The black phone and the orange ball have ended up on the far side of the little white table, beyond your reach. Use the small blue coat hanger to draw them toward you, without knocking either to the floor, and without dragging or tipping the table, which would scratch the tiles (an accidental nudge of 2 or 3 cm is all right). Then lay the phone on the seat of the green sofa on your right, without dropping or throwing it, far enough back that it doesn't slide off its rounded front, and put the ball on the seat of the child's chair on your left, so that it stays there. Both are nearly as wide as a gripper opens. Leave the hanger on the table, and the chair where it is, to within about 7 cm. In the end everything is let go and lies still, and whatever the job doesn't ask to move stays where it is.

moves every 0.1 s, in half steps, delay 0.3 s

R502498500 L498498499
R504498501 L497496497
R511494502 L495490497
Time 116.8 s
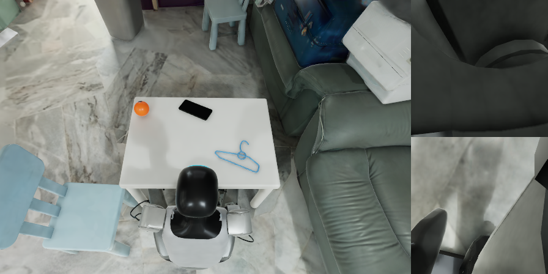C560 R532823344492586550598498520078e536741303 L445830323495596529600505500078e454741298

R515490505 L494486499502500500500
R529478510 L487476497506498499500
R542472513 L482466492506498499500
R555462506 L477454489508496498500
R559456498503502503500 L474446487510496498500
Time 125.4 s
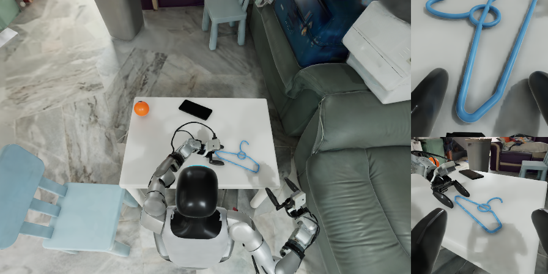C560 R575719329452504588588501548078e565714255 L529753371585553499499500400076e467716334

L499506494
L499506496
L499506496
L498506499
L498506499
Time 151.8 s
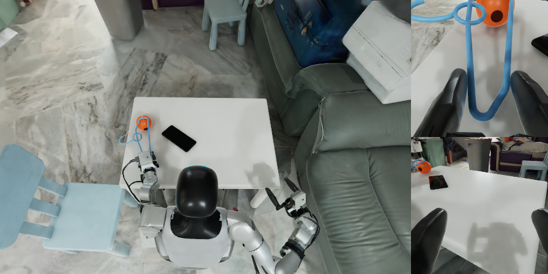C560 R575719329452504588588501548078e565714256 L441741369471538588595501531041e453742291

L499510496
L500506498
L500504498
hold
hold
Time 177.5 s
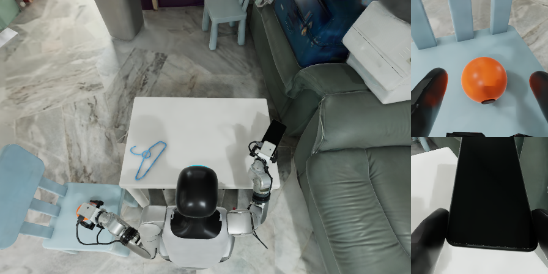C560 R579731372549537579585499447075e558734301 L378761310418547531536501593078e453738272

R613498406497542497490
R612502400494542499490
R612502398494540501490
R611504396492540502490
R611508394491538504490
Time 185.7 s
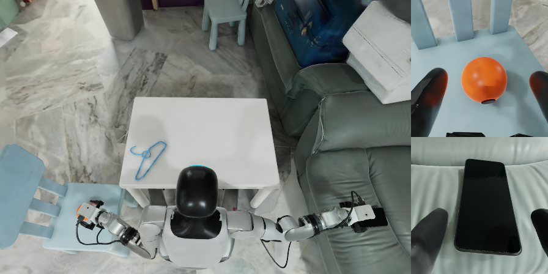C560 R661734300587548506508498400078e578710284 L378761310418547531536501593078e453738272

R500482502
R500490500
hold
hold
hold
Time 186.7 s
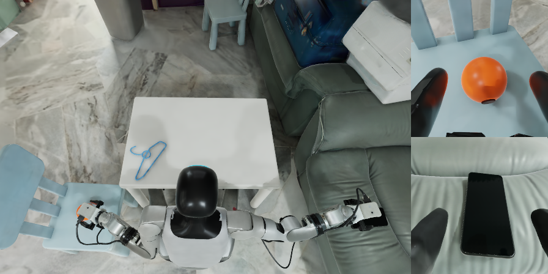C560 R660728300587548507508499400078e579707284 L378761310418547531536501593078e453738272

hold
hold
hold
hold
hold
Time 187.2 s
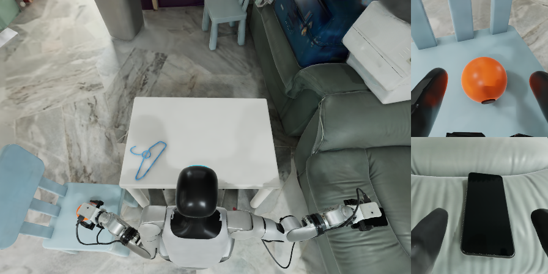C560 R660728300587548507508499400078e579707284 L378761310418547531536501593078e453738272

hold
hold
hold
hold
hold
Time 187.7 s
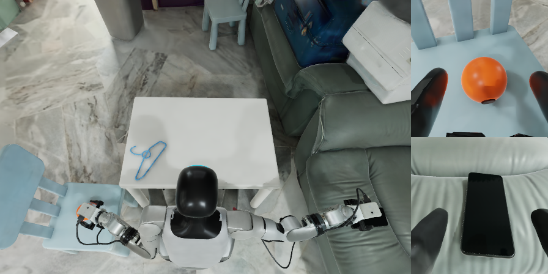C560 R660728300587548507508499400078e579707284 L378761310418547531536501593078e453738272

done
